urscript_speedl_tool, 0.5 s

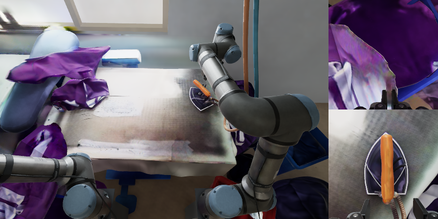R 292 756 759, 0 100 0, 86 0 51, 62. L -901 995 -31, 0 100 0, -69 0 -72, 9. Camera 992, 2 83 56, 100 -2 0

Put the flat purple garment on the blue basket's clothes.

speedl(in_tool([0.000, 0.000, 0.000, 0.00, 0.00, 0.00]), a=5) # right
rq_move(74) # right
speedl(in_tool([0.145, 0.183, 0.162, 0.00, 0.00, -0.20]), a=5) # left
rq_move(255) # left
